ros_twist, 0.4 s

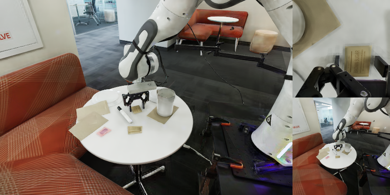R 569 -179 9, -6 10 -99, 84 54 0, 67. Camera 375 496 566, 17 -81 -57, -98 -21 1

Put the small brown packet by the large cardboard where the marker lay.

twist: {linear: {x: 0.004, y: 0.000, z: -0.002}, angular: {x: 0.00, y: -0.01, z: -0.01}}
gripper: {position: 0.026}
